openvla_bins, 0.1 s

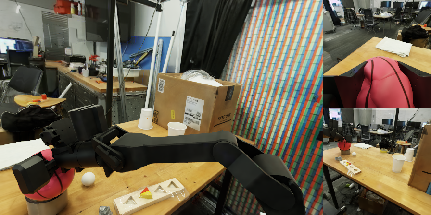R -294 125 425, -93 15 35, 30 -25 92, 52. Camera 412, 11 -95 -29

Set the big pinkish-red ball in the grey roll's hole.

128 129 128 128 128 128 129
